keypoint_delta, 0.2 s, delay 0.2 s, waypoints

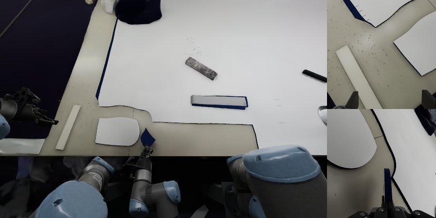R -99 784 140, -1 53 85, 52 -72 46, 4. L -545 623 245, 15 97 21, 81 0 -59, 88. Camera 875, -1 91 42, 100 1 0

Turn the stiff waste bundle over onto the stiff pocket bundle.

R428426636418547415424581417 L500500500499500500499500499
